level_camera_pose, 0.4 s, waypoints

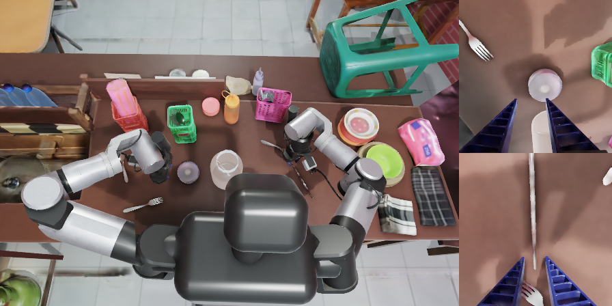R 284 1125 396, 11 97 -23, -90 0 -44, 31. L -227 1002 318, 0 99 10, 20 -10 97, 43. Camera 1144, 1 93 37, 100 -1 0
R571781349511597477410500456031 L443751329500599510520490597043

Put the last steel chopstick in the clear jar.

R571783349511597476410500456000 L443751329499599510520490597043
